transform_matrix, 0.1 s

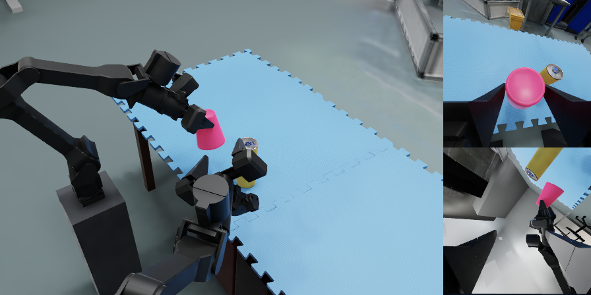R 234 -30 244, 62 78 9, -58 54 -61, 86. L 314 175 161, 74 -22 -63, -8 -97 23, 58. Camera -107 -548 794, 41 63 -66, 83 -55 -1
right matrix: 0.526 -0.581 0.622 0.234 -0.327 0.537 0.778 -0.030 -0.785 -0.612 0.093 0.244; gripper: 0.086
left matrix: 0.664 -0.083 0.743 0.314 0.121 -0.969 -0.217 0.175 0.737 0.234 -0.633 0.161; gripper: 0.058

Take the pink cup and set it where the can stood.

left matrix: 0.718 -0.073 0.692 0.329 -0.015 -0.996 -0.089 0.210 0.696 0.053 -0.717 0.115; gripper: 0.051
